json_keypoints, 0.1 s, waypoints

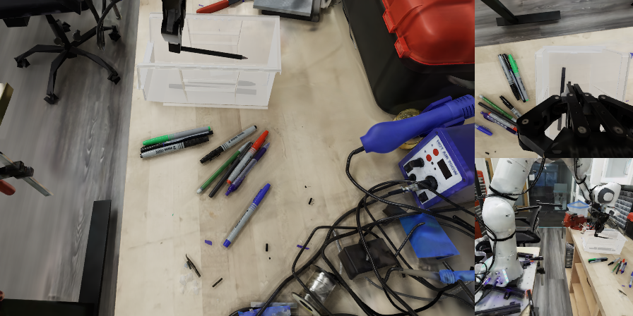R 553 262 123, -16 -1 -99, 13 99 -3, 8. Camera 623 -206 546, 5 46 -89, 100 -9 1
{"arm": {"points": [571.4, 263.4, 241.3, 551.0, 247.9, 123.3, 554.5, 275.5, 122.3]}}

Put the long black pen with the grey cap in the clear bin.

{"arm": {"points": [589.9, 265.9, 189.3, 557.3, 259.8, 73.5, 559.7, 279.6, 73.5]}}
